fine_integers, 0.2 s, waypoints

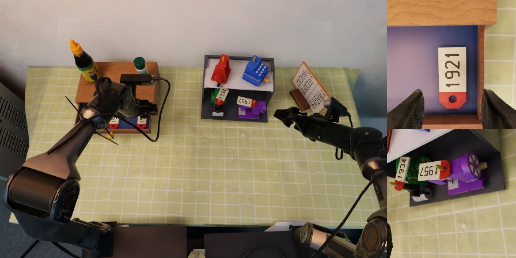R 325 -251 171, 58 47 -67, -8 -78 -62, 95. L 357 208 147, 27 0 -96, -1 -100 0, 41. Camera -13 19 861, 40 2 -91, 2 -100 -1
32519,-25123,17053,-23910,3674,-7220,9499,35694,20844,14706,31108,-79,4340,4086

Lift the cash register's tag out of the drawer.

32513,-25132,17026,-23907,3680,-7214,9552,35718,21058,13190,31123,21,4010,4170
